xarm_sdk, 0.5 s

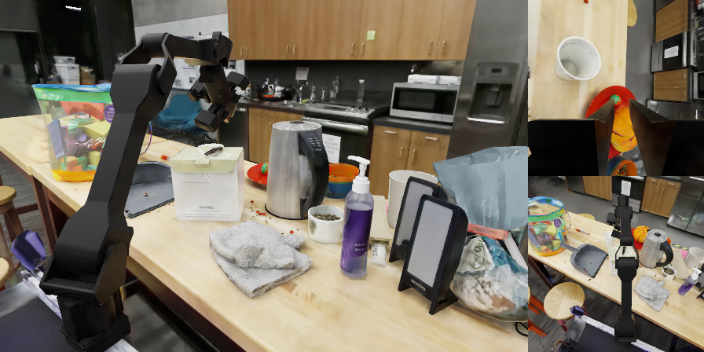R 558 225 213, 64 31 -71, 76 -8 64, 17. Camera -163 -399 362, 78 54 -33, 57 -82 -1
arm.set_servo_cartesian([557.5, 225.0, 213.4, 137.7, -16.8, 98.3])
arm.set_gripper_position(164)

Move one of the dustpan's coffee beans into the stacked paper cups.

arm.set_servo_cartesian([442.5, 317.2, 229.3, 147.6, -19.2, 113.1])
